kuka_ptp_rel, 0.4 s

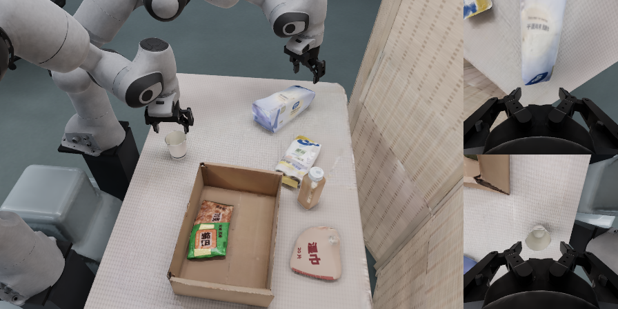R joints 26 10 31 -135 -2 148 96, 279 196 128, -3 9 -100, -99 -11 2, 85. L joints 23 45 -2 -76 5 128 104, 715 539 134, 10 9 -99, -76 65 -1, 85. Camera 562 -532 884, -8 65 -76, 99 12 0

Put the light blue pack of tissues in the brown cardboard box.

R: PTP_REL {A1 -0.17, A2 0.03, A3 0.00, A4 -0.29, A5 0.60, A6 0.54, A7 -0.50}
R: GRIP(84.8)
L: PTP_REL {A1 0.01, A2 0.20, A3 0.04, A4 0.17, A5 -0.12, A6 0.18, A7 0.23}
L: GRIP(84.7)
